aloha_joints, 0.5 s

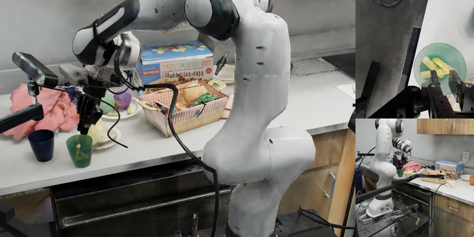R joints 2 8 30 -125 23 133 89, 455 352 319, -12 36 -92, 96 30 -1, 19. Camera -766 389 1016, 84 -23 -49, -26 -97 0
[0.031, 0.135, 0.518, -2.173, 0.404, 2.323, 1.557, 0.22]

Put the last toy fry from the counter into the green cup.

[-0.010, 0.006, 0.456, -2.267, 0.344, 2.267, 1.594, 0.22]
